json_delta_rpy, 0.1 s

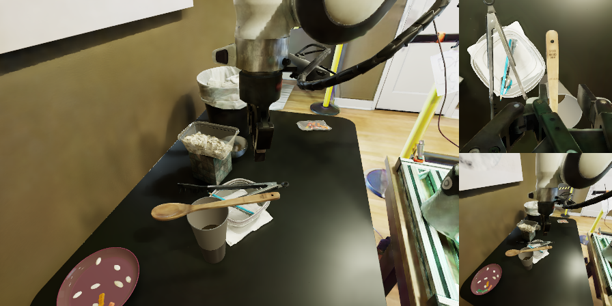R 469 171 313, -1 6 -100, -45 89 6, 39. Camera 358 562 604, 33 -74 -59, -92 -38 -5

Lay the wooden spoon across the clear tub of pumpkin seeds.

{"arm": {"position": {"x": 5.1, "y": 7.1, "z": -16.1}, "rotation": {"roll": -0.4, "pitch": -0.1, "yaw": 0.8}}}
